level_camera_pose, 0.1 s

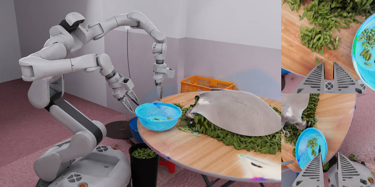R -33 642 1538, 49 84 25, -49 50 -72, 50. L 129 732 1917, 2 100 -3, -28 -2 -96, 28. Camera 825, 0 34 94, 100 0 0
R492661635549584525451550428050 L532683729502600497472498404028

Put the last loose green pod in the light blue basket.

L532687736501600499480499402029
